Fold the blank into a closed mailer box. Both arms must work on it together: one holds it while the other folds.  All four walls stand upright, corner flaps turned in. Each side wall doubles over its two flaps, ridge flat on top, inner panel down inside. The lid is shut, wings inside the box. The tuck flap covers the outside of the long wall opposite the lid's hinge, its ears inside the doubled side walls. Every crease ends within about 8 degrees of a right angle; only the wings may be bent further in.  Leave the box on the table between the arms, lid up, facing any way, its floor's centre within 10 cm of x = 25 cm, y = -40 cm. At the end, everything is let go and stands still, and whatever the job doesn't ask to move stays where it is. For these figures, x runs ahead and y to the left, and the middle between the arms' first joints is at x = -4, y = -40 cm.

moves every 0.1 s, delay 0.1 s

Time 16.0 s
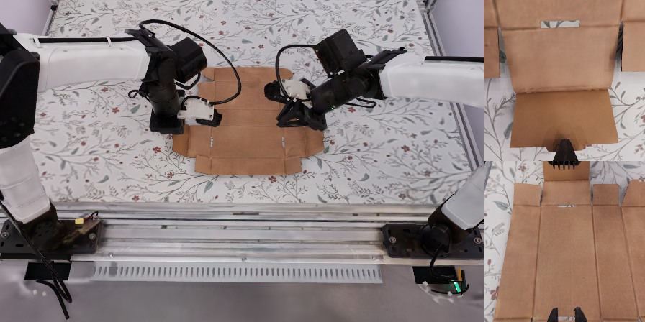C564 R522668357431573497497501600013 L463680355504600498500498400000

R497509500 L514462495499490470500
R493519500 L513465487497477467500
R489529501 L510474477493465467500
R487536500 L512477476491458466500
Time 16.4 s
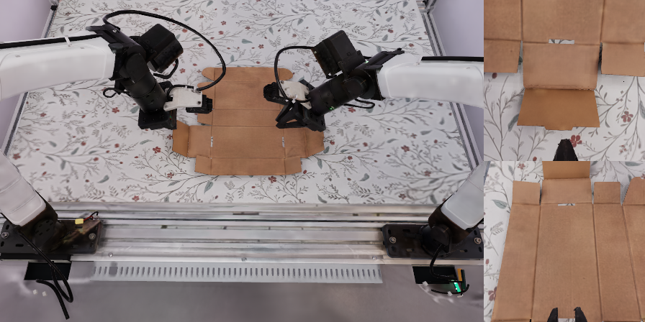C564 R521671357432573496496502600013 L463672352527596500511497401000

R490526500 L516476481491454465500
R493513503502502501500 L517474485491452464500
R496501505504503502500 L520478487491451464500
R497498505504503501500 L522482488491451463500
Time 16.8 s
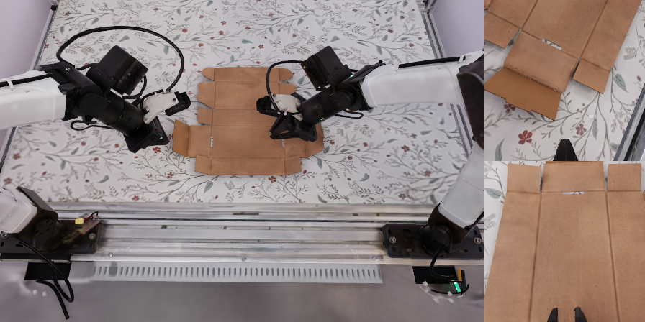C564 R519679355432573494495504600013 L461668342550586510549482415000

R499500503502502500500 L526491486490451463500
R499499503 L525497490491449463500
R500499503 L525499495492446463500
R500499503 L524498499493444462500
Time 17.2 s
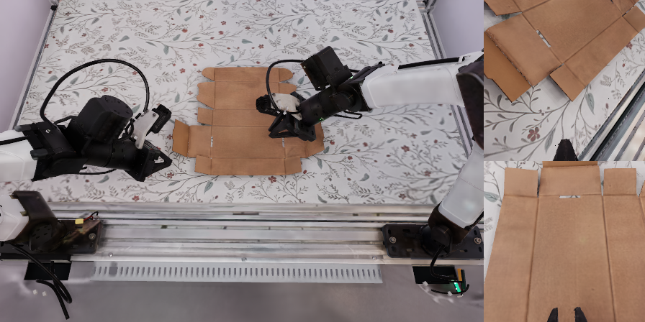C564 R518679356431573495496503600013 L464673331563573526571458444000

R500499502 L523494502494441461500
L521491504494439459500
L516484512497451465500
L510477520500463471500
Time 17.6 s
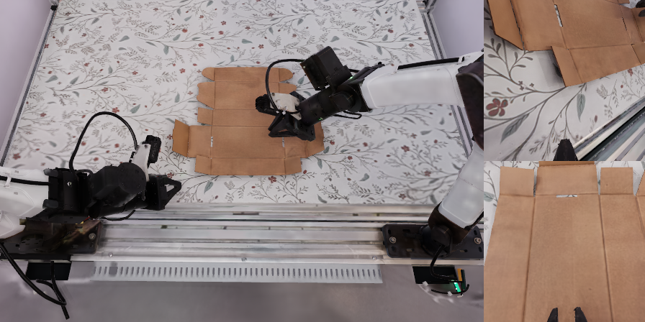C564 R518679356432573497497502600013 L470681322562563547577440479000

L506471524502475476500
L505476518503484484500
L504483512503491490500
L503487509503494493500
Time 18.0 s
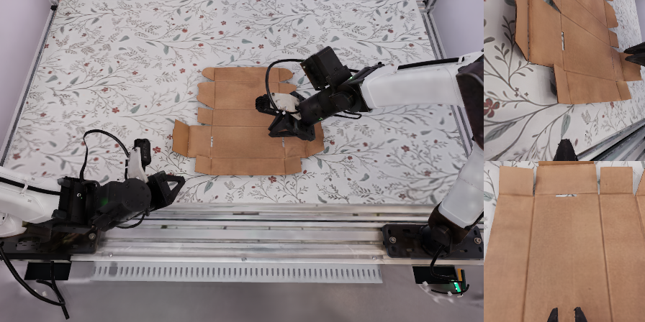C564 R518679357432573497497502600013 L471677326560553560568427497000

L504490506503496495500
L503493504502498497500
L502497502
hold
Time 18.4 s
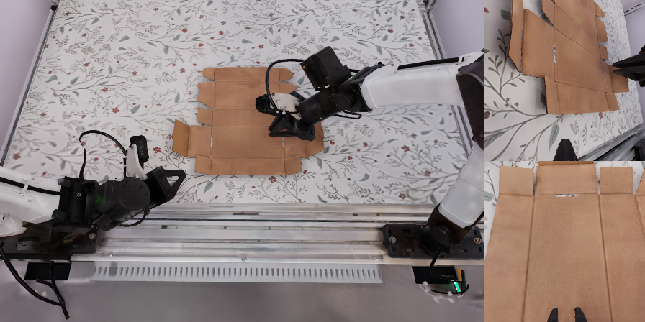C564 R518679357432573497497502600013 L471674328560548564564423498000

hold
L501502499
hold
hold
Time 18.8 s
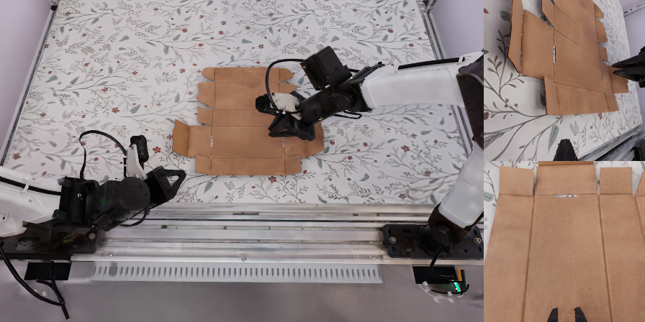C564 R518679357432573497497502600013 L471674328559548565564423498000

hold
hold
hold
R500508499500500500486 L502500499500501501540
R501515498500501500486 L502499498500501501540
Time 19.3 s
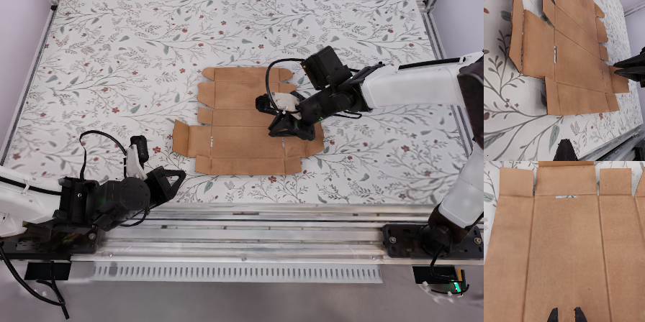C564 R518679357432573497497502600010 L471675328559548565564423498005

R501522497500501500494 L506505498500499501540
R500528497 L510512498500497501522
R498526500 L512517499500495501517
R498526502 L515514499501494497507
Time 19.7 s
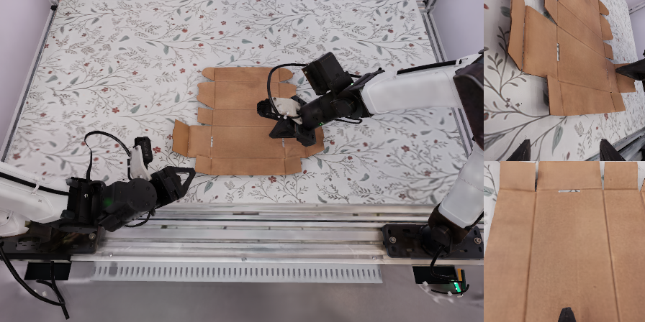C564 R519682355431572497497501600000 L473678328557551565568427499056

R499524502 L515504502501494493500
R500523501 L513499504501495492500
R500520501 L510496505501496492500
R501518500 L507498505500497494500
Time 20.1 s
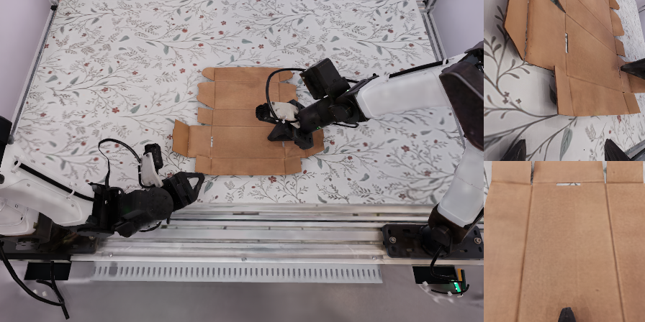C564 R518685356431572498497500600000 L476683328555551566569427500060

R501515500 L508498508500497495500
R501513500 L510499511500498496500
R501514499 L511499514500498497500
R502514499498501498500 L512499514
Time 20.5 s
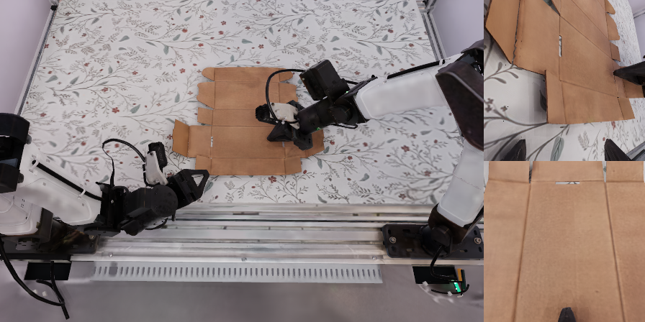C564 R518686356430572498497500600000 L479682330555549568566425501060

R502513498 L512500512
R501508499 L513500512
R501504499 L510501508503501509500
R502504499 L507502505506499519500
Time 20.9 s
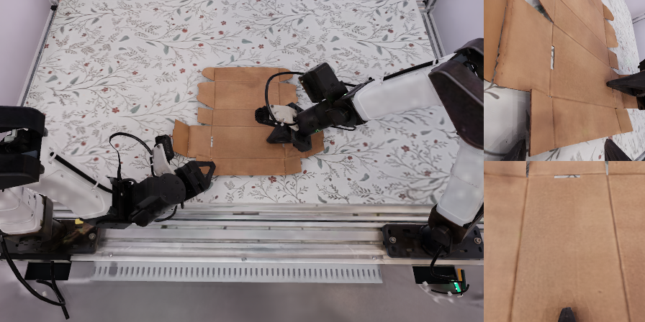C564 R518688356431572498498500600000 L482682335554548569565424502060

R502504499 L504503502508498529500
R502504499 L496506503511495535500
R502504499 L488511502512495540500
R502504499 L482515503513494543500
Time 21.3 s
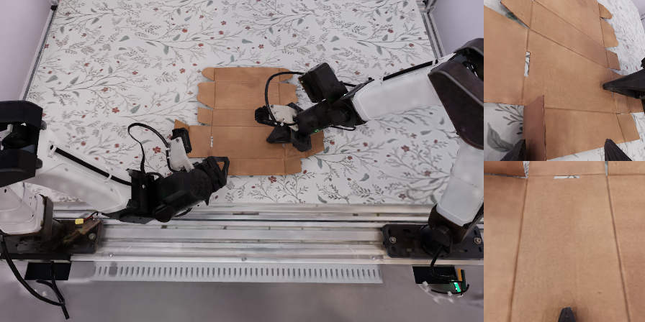C564 R518688356431572498498500600000 L489680337544553573577436499060

R502504499 L478516504513493545500
R502504499 L478511505514493544500
R502504499 L478507505515493544500
R502504498 L477504505515493543500
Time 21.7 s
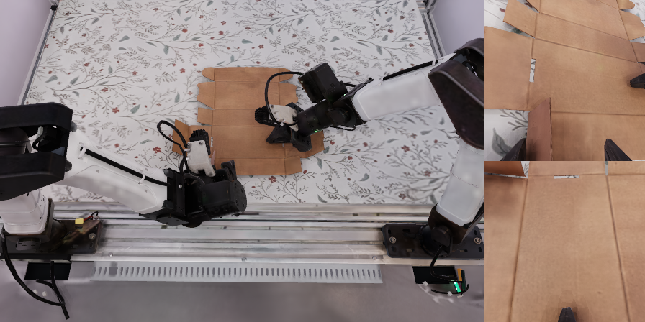C564 R518688356431572498498500600000 L491683338521558579595468498060

R502504499 L476502504513494533500
R502504499 L475499502510496522500
R502504499 L475496501507497514500
R502504499 L482494501506498508500
